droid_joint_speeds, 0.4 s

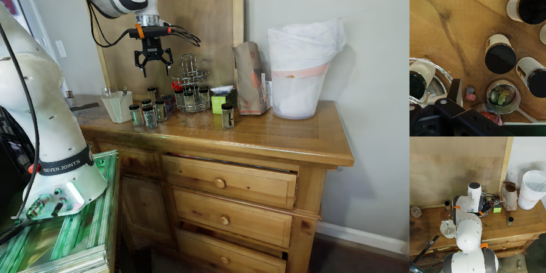R joints 6 -19 36 -137 12 118 -41, 311 309 192, -5 -3 -100, -97 22 4, 87. Camera 228 -595 325, 25 86 -44, 94 -32 -10

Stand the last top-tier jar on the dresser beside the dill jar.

[0.00, -0.01, -0.01, -0.01, 0.01, 0.01, -0.02, 0.00]
